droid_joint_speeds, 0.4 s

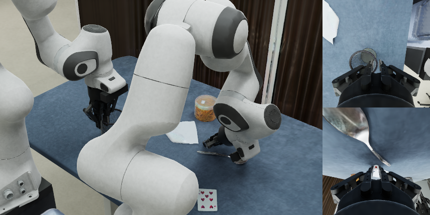R joints 12 32 -4 -126 87 137 -12, 528 -66 23, 14 69 -71, -98 20 0, 19. L joints -3 -12 -5 -172 -3 160 39, 310 207 93, 0 1 -100, -100 0 0, 19. Camera -476 -730 982, 62 54 -57, 66 -75 0

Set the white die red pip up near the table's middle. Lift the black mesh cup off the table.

[0.00, 0.01, -0.01, 0.01, -0.01, -0.03, 0.01, 1.00, -0.01, 0.00, 0.01, 0.00, -0.03, 0.01, 0.03, 0.99]
